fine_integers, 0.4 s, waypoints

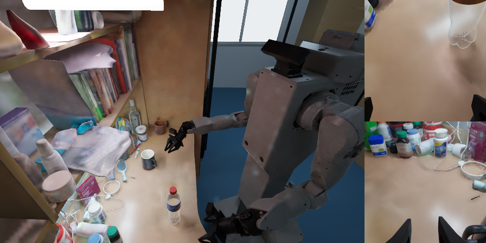R 508 -287 182, 80 54 -27, 54 -84 -6, 25. L 473 192 157, 66 -39 -64, -63 -76 -19, 89. Base. Camera 668 501 943, -25 -79 -56, -95 31 0
50804,-28651,18187,-21529,-5836,-16048,2517,47340,19203,15672,25368,-10444,12706,8933,0,0,0

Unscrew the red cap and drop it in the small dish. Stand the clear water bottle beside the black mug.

45923,-14402,22596,-22089,-5938,-16316,2640,48640,15826,13768,21218,-9871,14633,8918,0,-2,1
